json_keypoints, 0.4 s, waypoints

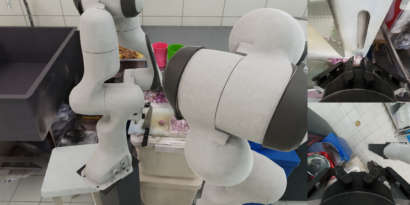R 329 -232 292, -2 -2 -100, -100 -1 2, 85. L 321 372 40, 59 41 -70, -58 82 0, 37. Camera -434 -312 829, 63 49 -60, 61 -79 0
{"right": {"points": [331.5, -230.5, 412.0, 381.4, -231.5, 290.9, 276.5, -233.1, 293.2]}, "left": {"points": [250.2, 322.1, 123.8, 304.1, 395.1, 40.2, 337.2, 348.5, 40.4]}}

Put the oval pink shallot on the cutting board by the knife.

{"left": {"points": [250.3, 320.3, 149.1, 304.0, 393.8, 65.9, 337.0, 347.1, 65.5]}}
